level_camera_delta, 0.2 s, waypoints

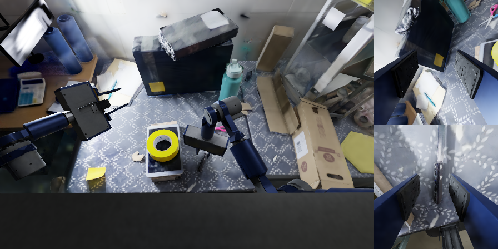R 72 707 303, 2 100 6, 94 0 -35, 39. L -231 474 410, 52 41 75, 32 72 -61, 49. Base. Head 0 57. Camera 776, 0 84 54, 100 0 0

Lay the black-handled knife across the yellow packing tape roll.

R500506498498499500501 L500500500500500500501 B500500500 E500499
